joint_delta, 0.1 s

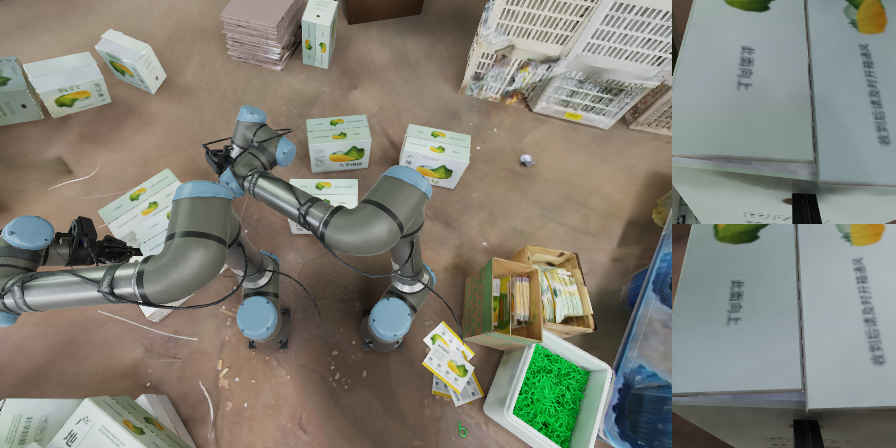R joints -37 -109 -83 -72 128 -73, 360 335 286, -45 46 -77, 77 63 -7, 0. L joints 5 -94 -91 -121 75 146, 176 561 288, 31 -58 -75, -76 -62 17, 0. Camera -175 -43 1151, 46 1 -89, 1 -100 0

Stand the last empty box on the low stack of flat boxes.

R508486503519509500499 L514489499506498503501
